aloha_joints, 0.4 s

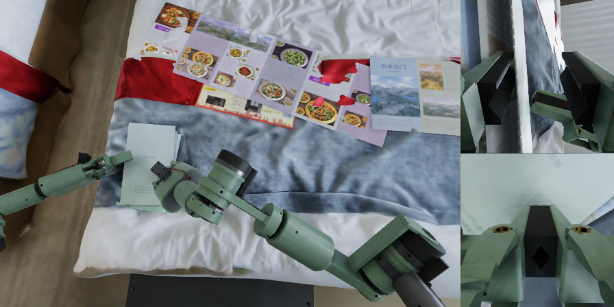R joints 149 -102 -128 -68 31 76 9, 445 150 21, 33 47 -82, 81 -58 -1, 0. L joints 64 42 -11 -92 -57 -33 -74, 476 243 38, 49 -85 -19, -4 -24 97, 34. Camera 302 -70 734, 27 7 -96, 7 -100 -6
[1.117, 0.725, -0.186, -1.603, -0.989, -0.580, -1.298, 0.45, 2.594, -1.788, -2.235, -1.192, 0.536, 1.323, 0.161, 0.00]

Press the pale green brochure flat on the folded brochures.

[1.148, 0.593, -0.138, -1.622, -0.917, -0.704, -1.387, 0.46, 2.594, -1.788, -2.236, -1.191, 0.536, 1.326, 0.161, 0.00]
